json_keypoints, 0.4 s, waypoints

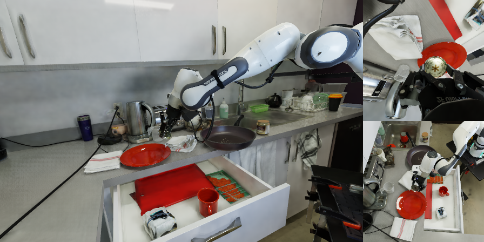R 840 91 117, 45 5 -89, -12 99 -1, 70. Camera 359 699 381, 51 -82 -25, -86 -51 -7
{"arm": {"points": [785.4, 85.2, 224.1, 845.3, 46.4, 117.6, 834.4, 136.0, 117.1]}}

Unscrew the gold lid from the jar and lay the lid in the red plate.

{"arm": {"points": [845.9, 137.6, 197.3, 910.1, 122.9, 94.0, 902.2, 172.0, 94.1]}}
